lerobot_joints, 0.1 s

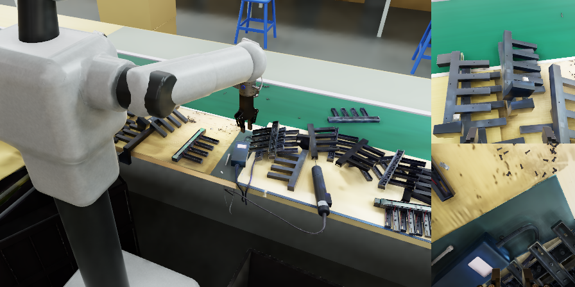R joints 83 20 -114 -42 34 46 60, 545 -245 80, -4 -7 -100, 86 -51 0, 23. L joints 8 25 6 -127 -38 58 21, 465 237 194, 81 -11 -58, -14 -99 -1, 70. Camera -500 -600 836, 73 33 -60, 41 -91 0
{"right_j1.pos": 82.5, "right_j2.pos": 20.3, "right_j3.pos": -113.9, "right_j4.pos": -41.8, "right_j5.pos": 34.4, "right_j6.pos": 46.2, "right_j7.pos": 60.2, "right_grip.pos": 33, "left_j1.pos": 7.7, "left_j2.pos": 25.5, "left_j3.pos": 5.9, "left_j4.pos": -126.5, "left_j5.pos": -37.7, "left_j6.pos": 57.8, "left_j7.pos": 20.6, "left_grip.pos": 100}

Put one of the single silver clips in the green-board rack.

{"right_j1.pos": 80.5, "right_j2.pos": 18.4, "right_j3.pos": -109.3, "right_j4.pos": -41.3, "right_j5.pos": 38.5, "right_j6.pos": 55.5, "right_j7.pos": 55.0, "right_grip.pos": 31, "left_j1.pos": 7.7, "left_j2.pos": 25.5, "left_j3.pos": 5.9, "left_j4.pos": -126.5, "left_j5.pos": -37.7, "left_j6.pos": 57.8, "left_j7.pos": 20.6, "left_grip.pos": 100}
